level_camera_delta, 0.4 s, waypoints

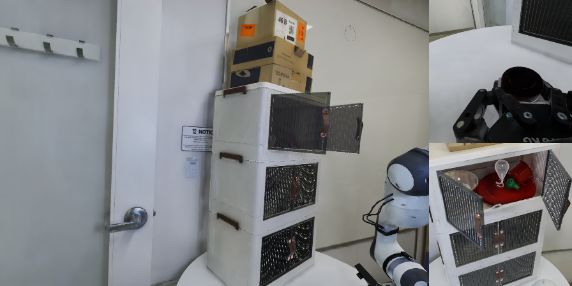R 432 595 696, -92 37 11, 13 3 99, 65. Camera 628, 0 4 100, 100 -5 0

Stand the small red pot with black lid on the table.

R502508503503500502491
